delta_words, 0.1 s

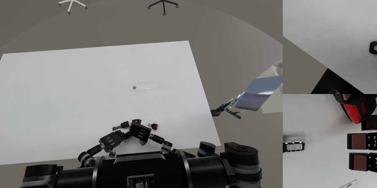R -53 1413 301, -63 76 -13, -34 -13 93, 36, tips -27 91 161, -19 147 173, -39 146 130, -37 166 105. L -249 1360 124, 62 62 -49, 9 -67 -74, 117, tips -34 -92 163, 53 -218 212, 52 -238 181, 47 -262 153. Camera 1438, -2 91 42, 100 2 0

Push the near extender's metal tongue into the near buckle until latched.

R left 12 near 8 tipaway 0 close 1t500500500i500500500m500500500r500501500 L right 0 close 1t500500500i499500500m499501500r500500500
